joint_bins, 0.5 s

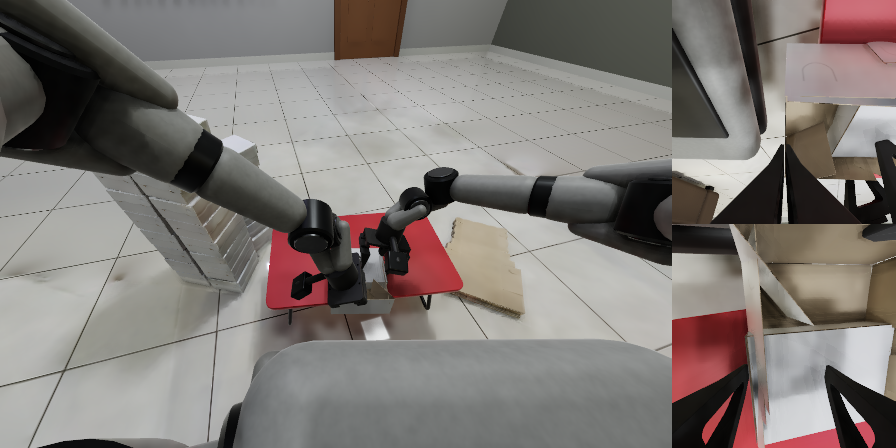R joints -57 37 -71 -89 -27 -48 -61, 398 -42 48, -25 22 -94, 5 97 22, 65. L joints -95 30 -116 -113 -116 -21 9, 301 10 74, -1 -35 -94, 100 0 -1, 1. Torso joints 27. Base. Camera 63 60 542, 70 -1 -71, -1 -100 0

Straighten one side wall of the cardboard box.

129 126 128 128 128 130 127 188 128 128 128 128 128 128 128 0 128 128 128 128
